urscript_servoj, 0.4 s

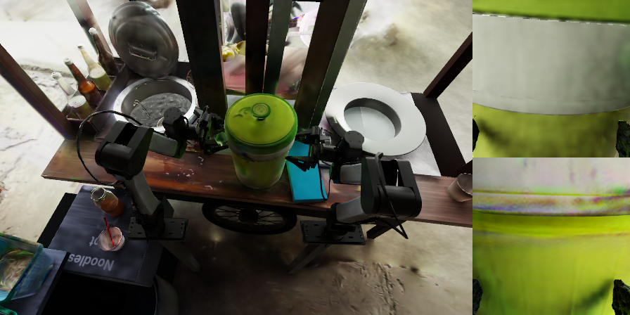R joints -4 77 14 63 -83 -1, 234 -159 185, 21 98 -1, 98 -20 2, 90. L joints -16 98 37 67 80 -7, 268 59 205, -12 -99 3, -99 12 3, 94. Camera -251 -3 855, 55 4 -83, 3 -100 -3
servoj([-0.0772, 1.3401, 0.2501, 1.0960, -1.4514, -0.0158]) # right
rq_move(10) # right
servoj([-0.2771, 1.7129, 0.6425, 1.1724, 1.4045, -0.1200]) # left
rq_move(0) # left

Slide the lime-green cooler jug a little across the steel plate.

servoj([0.0278, 1.3532, 0.2916, 1.1258, -1.4545, -0.0447]) # right
servoj([-0.3198, 1.6249, 0.6189, 1.1759, 1.4152, -0.0517]) # left
